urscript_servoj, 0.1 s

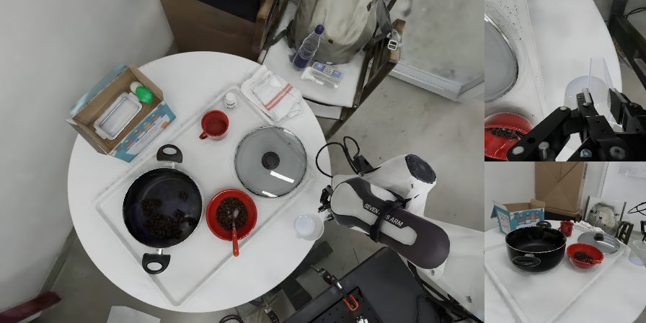R joints -51 26 14 -136 17 144 -147, 375 -204 117, -4 38 -92, -100 -8 1, 25. Camera 508 5 981, 15 -10 -98, -56 -83 0
servoj([-0.8826, 0.4457, 0.2508, -2.3662, 0.2983, 2.5208, -2.5575])
rq_move(183)

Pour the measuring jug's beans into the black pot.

servoj([-0.8768, 0.5876, 0.2435, -2.2790, 0.2891, 2.5741, -2.5727])
rq_move(255)
